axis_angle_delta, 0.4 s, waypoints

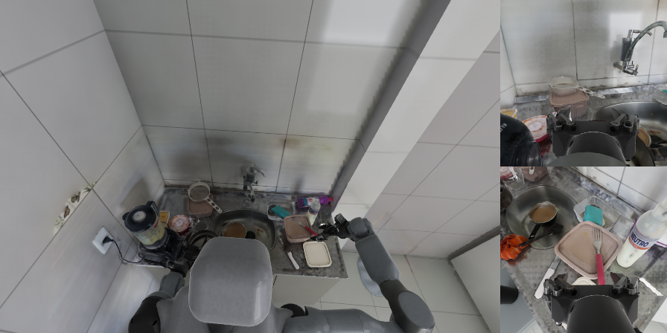R 487 -426 288, 31 41 -86, 76 -65 -3, 89. L 423 221 285, 96 -13 -24, -14 -99 -2, 89. Camera -97 -69 1400, 69 3 -72, 7 -100 3

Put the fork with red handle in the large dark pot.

right position: 3.2 -0.5 0.7; rotation: -0.93 0.33 0.16 6.6
